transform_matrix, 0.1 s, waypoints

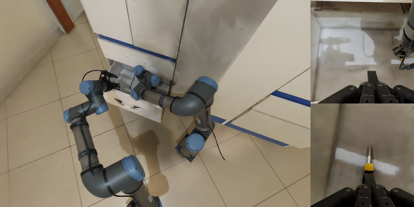R 518 -425 139, -26 -9 -96, 80 54 -27, 1. L 657 -236 363, 12 -61 -79, -95 -29 8, 0. Camera 81 4 1301, 27 -30 -91, -74 -67 0
right matrix: -0.546 0.796 -0.260 0.518 0.835 0.542 -0.095 -0.425 0.065 -0.269 -0.961 0.139; gripper: 0.001
left matrix: 0.276 -0.954 0.118 0.657 -0.740 -0.289 -0.607 -0.236 0.613 0.080 -0.786 0.363; gripper: 0.000

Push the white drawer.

right matrix: -0.538 0.800 -0.264 0.518 0.840 0.535 -0.089 -0.425 0.071 -0.270 -0.960 0.139; gripper: 0.000
left matrix: 0.274 -0.954 0.124 0.665 -0.764 -0.294 -0.575 -0.245 0.584 0.063 -0.809 0.355
